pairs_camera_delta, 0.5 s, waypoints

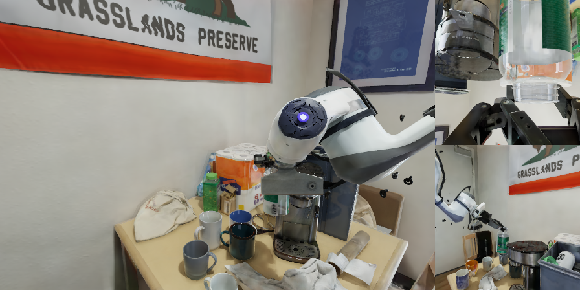R 181 64 653, 14 31 94, -99 2 14, 50. Camera 575, 0 -98 -21

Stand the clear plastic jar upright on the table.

position x=+6 y=+161 z=+38 rotation rx=+3.3 ry=+0.9 rz=+2.5 grip=-40
